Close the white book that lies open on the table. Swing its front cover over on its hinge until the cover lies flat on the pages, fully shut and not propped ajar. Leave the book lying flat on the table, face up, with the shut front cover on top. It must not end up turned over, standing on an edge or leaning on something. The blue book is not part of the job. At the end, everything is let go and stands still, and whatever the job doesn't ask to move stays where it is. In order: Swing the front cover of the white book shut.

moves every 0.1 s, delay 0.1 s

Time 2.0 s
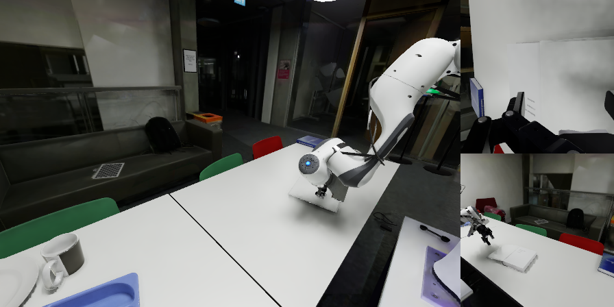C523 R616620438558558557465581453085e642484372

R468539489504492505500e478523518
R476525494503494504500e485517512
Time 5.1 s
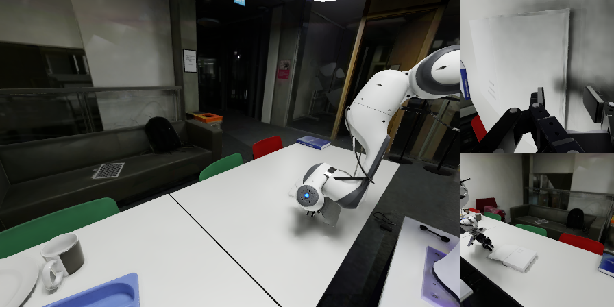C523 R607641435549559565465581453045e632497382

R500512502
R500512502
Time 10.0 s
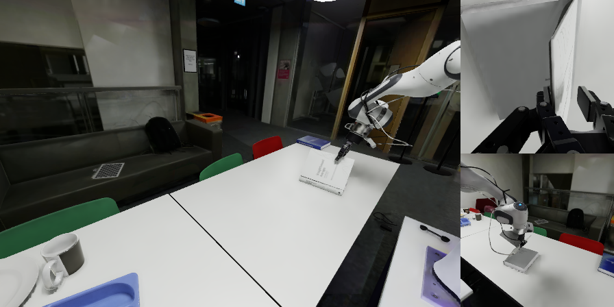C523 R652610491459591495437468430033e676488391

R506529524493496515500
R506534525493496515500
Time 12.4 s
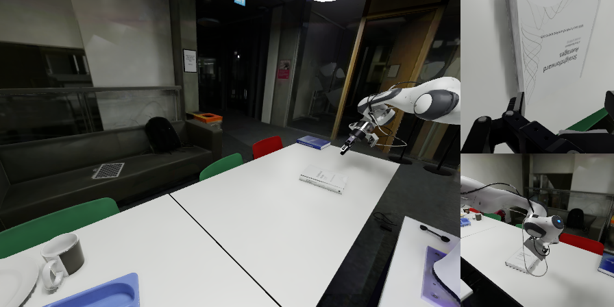C523 R669608514441578480451445432084e691520414

R502493496
R502494497
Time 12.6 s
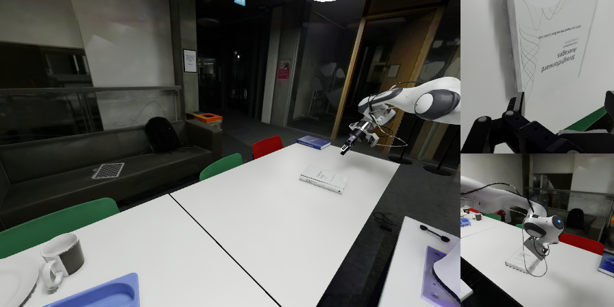C523 R670607514440577479451444433084e692520414

R501495498
R499497499
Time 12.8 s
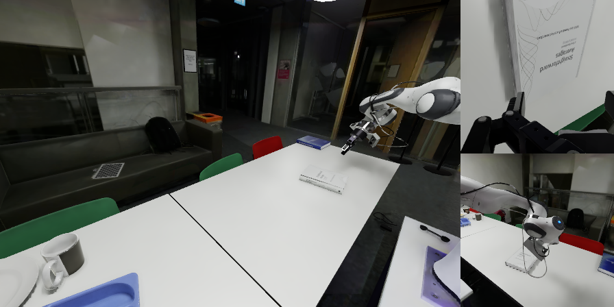C523 R670607514439577479452444433084e693520414

R498498499
R499499500
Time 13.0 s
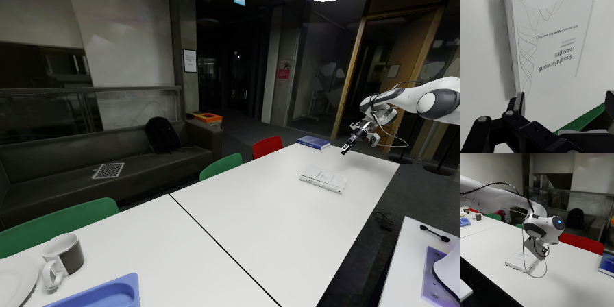C523 R670606513439576479452443433084e693520414

R500499499
hold
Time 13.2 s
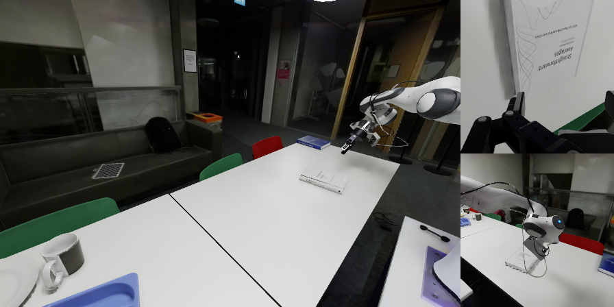C523 R670606514439577479452444433084e693520414

hold
hold
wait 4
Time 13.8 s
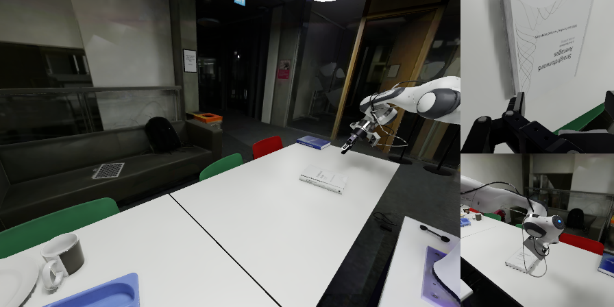C523 R670606513439577479452443433084e693520414

hold
hold
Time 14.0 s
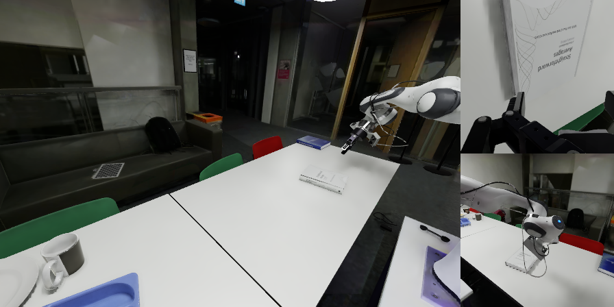C523 R670606513439576479452443433084e693519413

hold
hold
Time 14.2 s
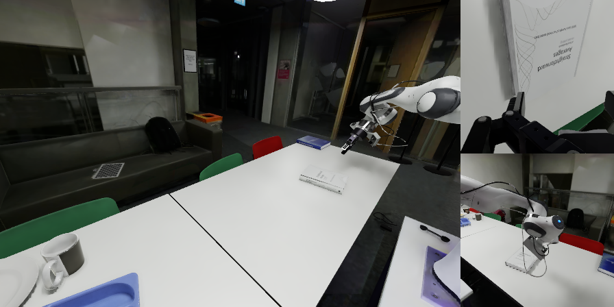C523 R670606513439576479452443433084e693519413

hold
hold
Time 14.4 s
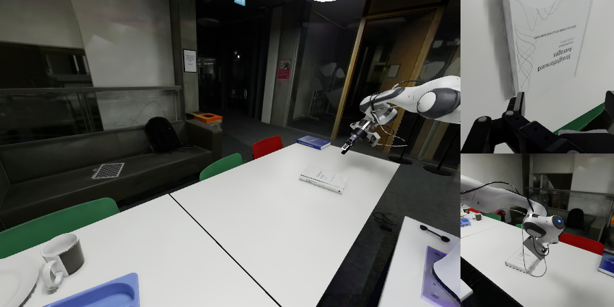C523 R670606513439577479452443433084e693519413

hold
hold
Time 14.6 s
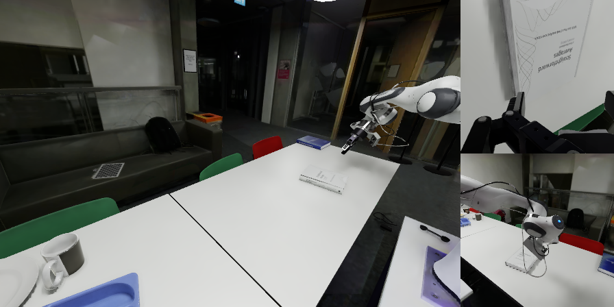C523 R670606513439577479452443433084e693519413

done
